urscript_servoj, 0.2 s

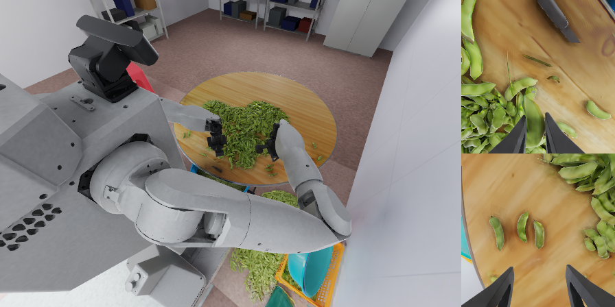R joints -47 -52 65 94 27 7 81, 559 -261 100, -2 1 -100, 71 70 -1, 50. L joints 56 36 -88 -103 -27 24 78, 452 30 66, -1 0 -100, -71 71 1, 17. Camera -49 -379 906, 50 32 -80, 54 -84 0
servoj([-0.8184, -0.9083, 1.1347, 1.6362, 0.4627, 0.1191, 1.4205]) # right
rq_move(114) # right
servoj([0.9737, 0.6305, -1.5307, -1.7959, -0.4627, 0.4165, 1.3699]) # left
rq_move(206) # left

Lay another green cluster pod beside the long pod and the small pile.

rq_move(113) # right
servoj([0.9891, 0.6917, -1.5346, -1.8090, -0.4529, 0.3595, 1.3540]) # left
rq_move(214) # left
